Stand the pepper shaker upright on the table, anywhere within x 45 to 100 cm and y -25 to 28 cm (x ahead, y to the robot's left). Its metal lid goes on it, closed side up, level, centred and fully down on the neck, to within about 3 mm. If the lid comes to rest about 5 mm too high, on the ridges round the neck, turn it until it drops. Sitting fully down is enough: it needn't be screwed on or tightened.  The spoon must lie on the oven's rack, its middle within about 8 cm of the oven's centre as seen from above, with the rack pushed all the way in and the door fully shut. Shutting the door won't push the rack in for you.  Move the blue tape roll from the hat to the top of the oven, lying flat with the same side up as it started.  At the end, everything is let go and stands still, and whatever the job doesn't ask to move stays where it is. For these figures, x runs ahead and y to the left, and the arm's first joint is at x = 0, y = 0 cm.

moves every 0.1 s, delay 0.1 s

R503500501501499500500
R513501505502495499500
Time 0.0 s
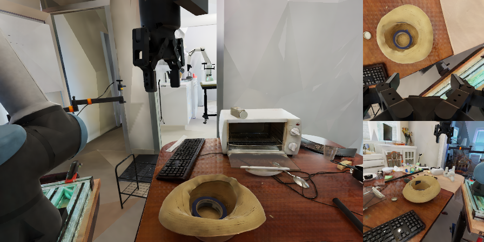C516 R491511344498600499455498411085

R528502511504490498500
R547504518507483496500
R566507527510475494500
R585512537512468492500
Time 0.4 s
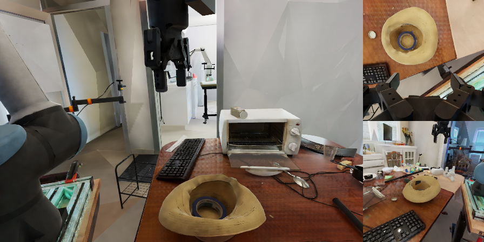C516 R496511346500600502461501408085

R601518546514461489500
R613525557516456487500
R590522546512465489500
R595529554513462487500
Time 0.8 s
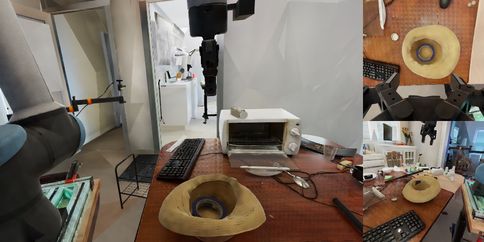C516 R519515356506599514491514401085

R599537562514458485500
R609549575516452481500
R586542562513461485500
R587551570513459482500
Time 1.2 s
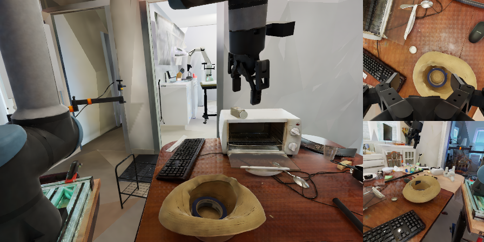C516 R543523370511595528526524407085

R585559577514457480500
R565549562511466484500
R566559570512462481500
R562567576513461478500
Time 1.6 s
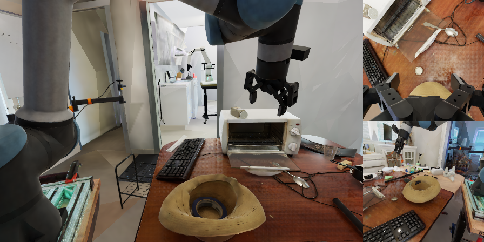C516 R563535387513590542559527424085

R560576583514458475500
R544563567511466480500
R537566567511467480500
R529566565511469480500
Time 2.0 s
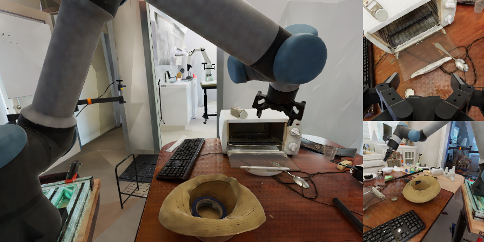C516 R576548402513583554582521447085

R524568564511469479500
R519565560510472480500
R512557551509476483500
R507544538507482487500
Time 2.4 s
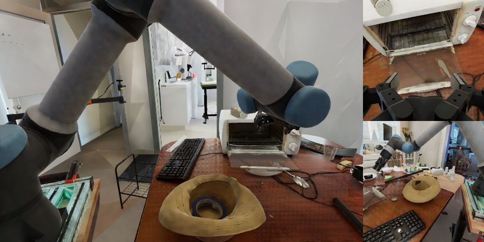C516 R584563417512576564595510471085

R503529525504488492500
R501518515503493495500
R500510508501497498500
R499506504
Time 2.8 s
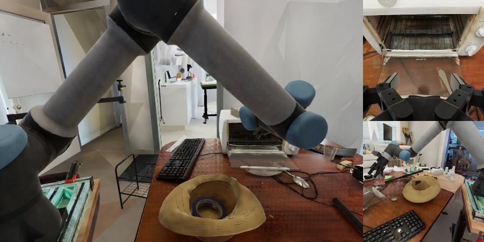C516 R586573426510571570599501485085

R499504502
R499503501
R499503501
R499502501
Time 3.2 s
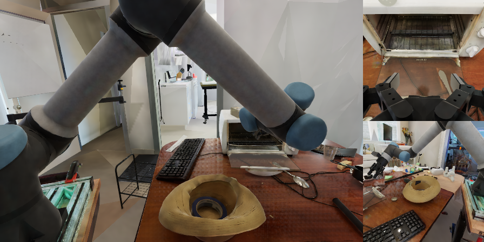C516 R586574427510571570599500486085

hold
hold
hold
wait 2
R502502504499500500460
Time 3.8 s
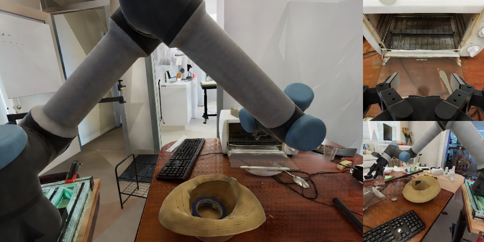C516 R585574427510571570599500486085

R504504510498500500460
R504505512497500500460
R505506515497500501490
R506507517496500501460
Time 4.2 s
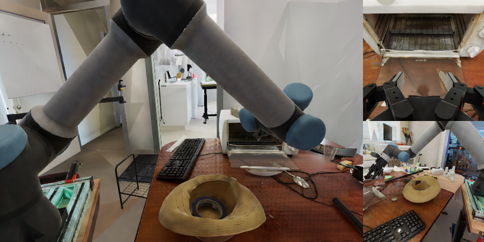C516 R586575429510572569599500486063

R505506516497500501460
R506507517496500501468
R506507518496500501468
R506507516496500500481
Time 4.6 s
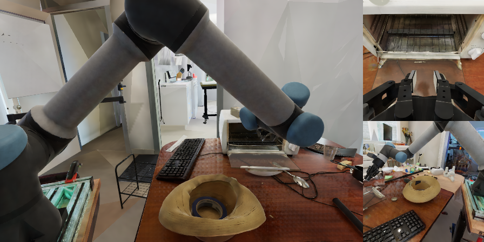C516 R587577433509574567599500486024

R506507518496500500500
R506508519496500501500
R505507517496500501500
R506507518496500501500
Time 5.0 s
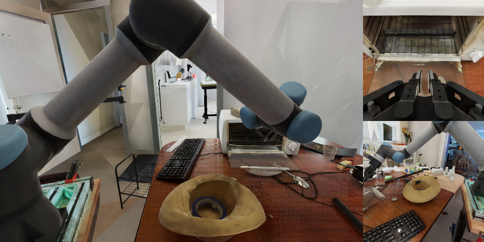C516 R589578437509576564599500486013

R506508518496500501500
R505507516497500501500
R506507517496500501500
R506508518496500501500
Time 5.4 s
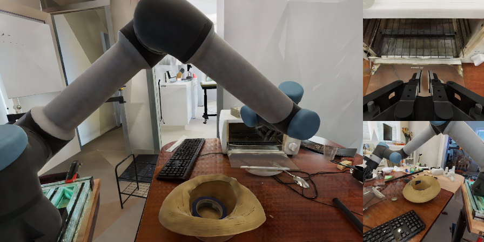C516 R590580441509578562599500486013

R505507516496500501500
R506507518496500501500
R506508518496500500500
R505507517497500500500
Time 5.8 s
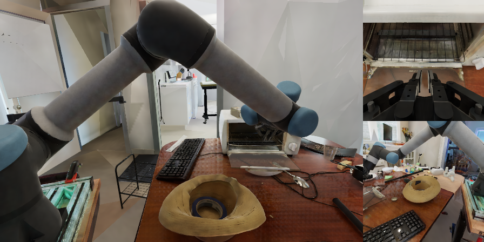C516 R592581445508580560599500486013

R506507517496500500500
R506508518496500501500
R505507516496500501500
R506507518496500501500
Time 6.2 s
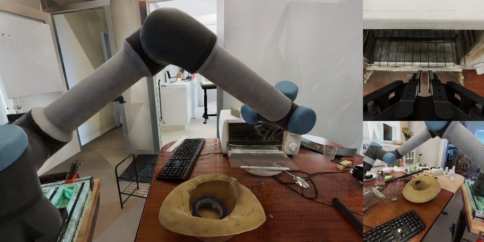C516 R593583449508582557599500486013

R506508519496500501500
R505507517496500501500
R506508517496500501500
R506508518496500501500
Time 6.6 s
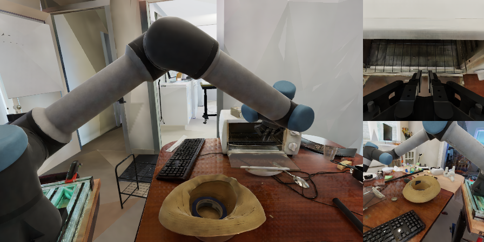C516 R595585454508584554599500486013

R505507516497500501500
R505509516497500501500
R505510516497500501500
R504513514
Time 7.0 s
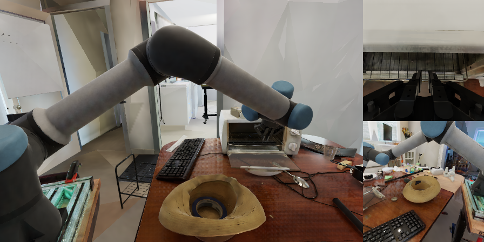C516 R596586457507585552599500486013

R503515512
R502517509
R501519507
R501519505
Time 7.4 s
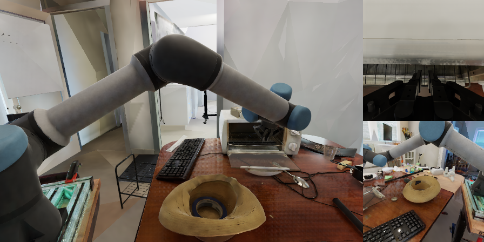C516 R597590461507586550599501486013

R501520504
R500515500
R499510496
R498506490
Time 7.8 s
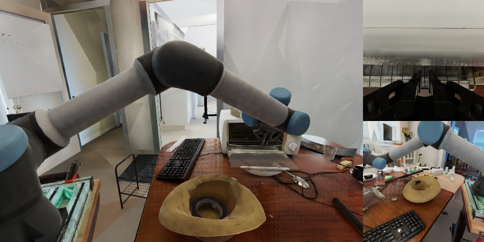C516 R597594462507586550599501486013

R498504484
R498502484
R498499481
R498498479
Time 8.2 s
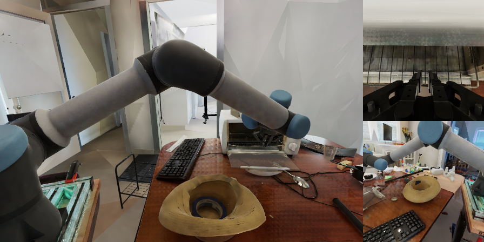C516 R597596459506586550599501486013

R498497482
R498497480
R498497479
R498497482
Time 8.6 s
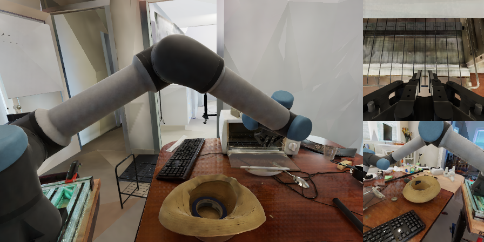C516 R596596455506586550599501486013

R498497480
R498497479
R498497481
R498497480
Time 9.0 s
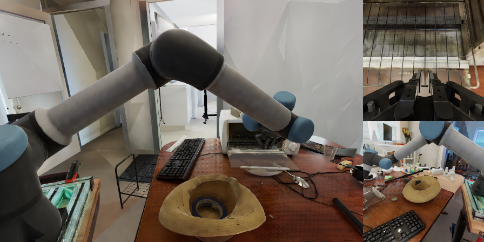C516 R595596450506586550599501486013

R498497478
R498497481
R498497480
R498497479
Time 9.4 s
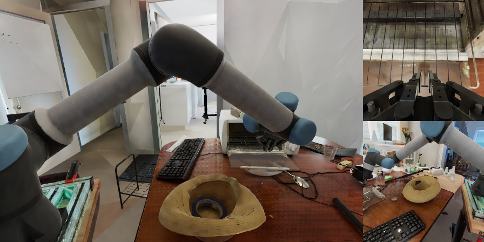C516 R595596446506586550599501486013

R498497482
R498497480
R497497478
R498497481
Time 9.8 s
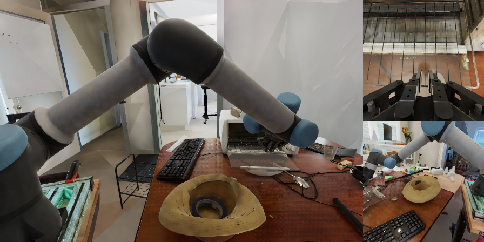C516 R594596442506586550599501486013

R499492486
R499487492
R500483495
R500480497
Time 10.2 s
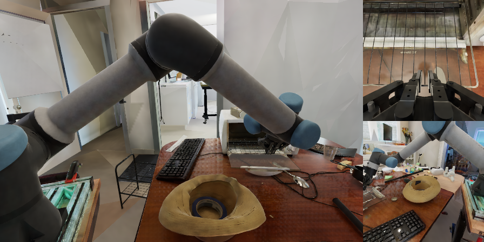C516 R594595438506586550599501486013

R500478495
R499477492
R499480492
R499480490
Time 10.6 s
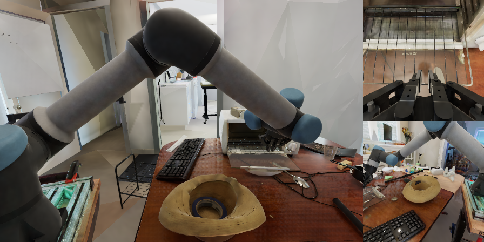C516 R594591438506586550599501486013

R498479488
R499482489
R498480488
R498480487
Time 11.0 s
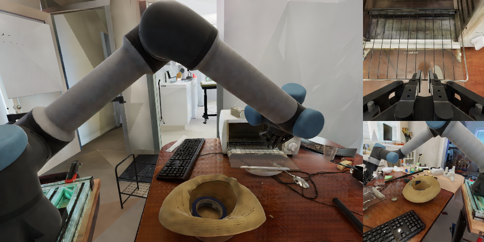C516 R593587435506586550599501486013

R498482488
R499486491
R499489494
R499493496
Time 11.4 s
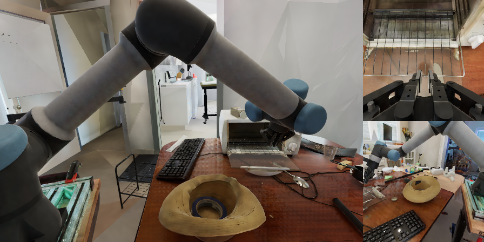C516 R593584433506586550599501486013

R499494497
R500496498
R500496498
R500497499
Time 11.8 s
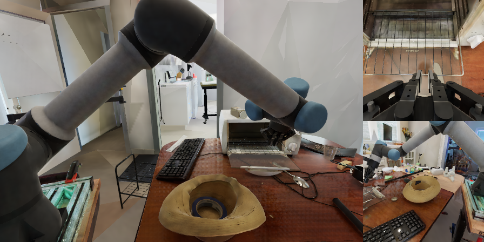C516 R593583433506586550599501486013

R500497499
hold
hold
hold
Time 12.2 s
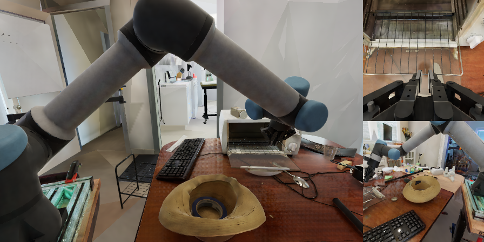C516 R593582432507586550599501486013

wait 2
R505506495496498499500
R517516482489494498500
R532529463480488497500
R544541444471481497500
R548545429466475499500
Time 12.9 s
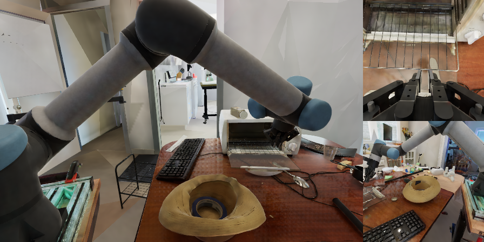C516 R596585428506590544600498490013

R545543425465473501500
R535534435471476502500
R523523453480483502500
R513515471488489502500
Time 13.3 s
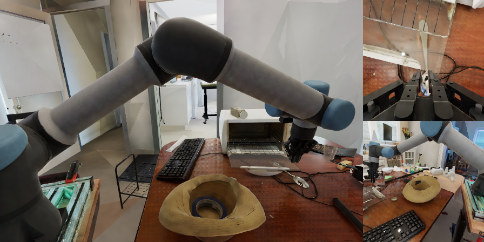C516 R606593414501598521600497509013

R506509485494494501500
R503507493497497501500
R501505497
R501505498
